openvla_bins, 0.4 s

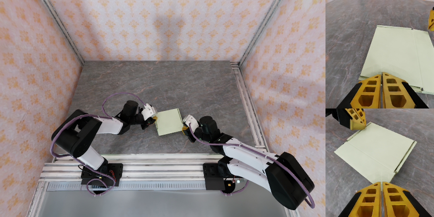R 119 110 848, -61 -13 78, 62 -68 38, 0. L -44 53 886, 77 -3 63, 39 80 -45, 0. Camera 851, 0 -49 -87

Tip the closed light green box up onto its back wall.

128 129 131 128 128 128 0 128 128 128 128 128 128 0
